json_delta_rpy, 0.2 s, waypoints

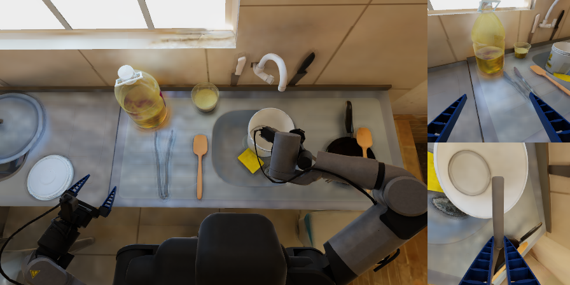R 407 -270 141, 41 -36 -84, 73 -43 53, 15. L 245 412 182, 89 -36 -27, -38 -93 -1, 101. Camera 137 2 999, 30 3 -95, 1 -100 -3

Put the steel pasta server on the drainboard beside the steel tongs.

{"right": {"position": {"x": -8.7, "y": 71.8, "z": 5.4}, "rotation": {"roll": 0.8, "pitch": -2.3, "yaw": 17.0}, "grip": 0.00}}
